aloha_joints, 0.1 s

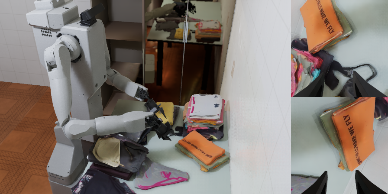R joints -25 -32 39 89 54 4 49, 668 -126 162, 55 34 -76, 60 48 64, 39. L joints 2 15 -30 -104 -44 45 31, 563 26 160, 72 -20 -66, -66 -48 -57, 40. Camera 962 -1461 1389, -27 78 -56, 94 33 0
[0.031, 0.258, -0.524, -1.822, -0.769, 0.778, 0.541, 0.44, -0.428, -0.566, 0.689, 1.550, 0.945, 0.075, 0.856, 0.43]

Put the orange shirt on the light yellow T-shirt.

[0.038, 0.194, -0.528, -1.781, -0.773, 0.795, 0.518, 0.44, -0.507, -0.532, 0.721, 1.430, 0.990, 0.144, 0.822, 0.43]
